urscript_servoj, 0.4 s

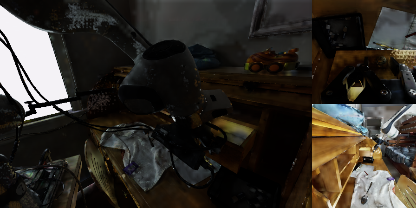R joints -53 12 40 -131 33 164 -62, 611 -133 205, 48 15 -86, -30 95 0, 41. Camera 357 -394 490, 32 88 -35, 93 -36 -6
servoj([-0.9262, 0.2044, 0.6990, -2.2926, 0.5709, 2.8709, -1.0811])
rq_move(128)

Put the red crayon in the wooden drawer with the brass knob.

servoj([-0.9137, 0.2083, 0.6929, -2.2979, 0.5564, 2.8748, -1.0722])
rq_move(86)
